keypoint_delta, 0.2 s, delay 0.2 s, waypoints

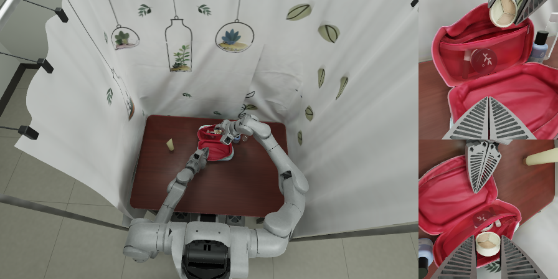R 77 1213 636, -37 86 36, -79 -49 36, 42. L 8 1345 574, 39 52 76, 89 1 -46, 0. Camera 1365, 2 90 43, 100 -2 0

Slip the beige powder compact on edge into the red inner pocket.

R484483509542497515536525490 L500502499500502499500502499
